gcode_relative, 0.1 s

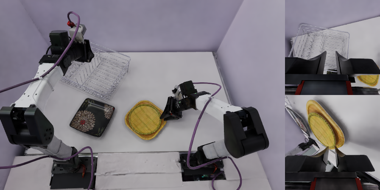R 216 -138 65, 12 61 -78, -13 -77 -62, 24. L 476 237 271, 84 -31 -46, -31 -95 6, 34. Camera -123 2 852, 52 -3 -85, -3 -100 2

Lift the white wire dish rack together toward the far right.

T1 G91 G1 X10.5 Y2.6 Z6.3 A1.1 B-0.7 C-1.4 S32.9
T2 G91 G1 X5.9 Y12.4 Z-4.2 A0.9 B0.9 C-0.2 S33.7
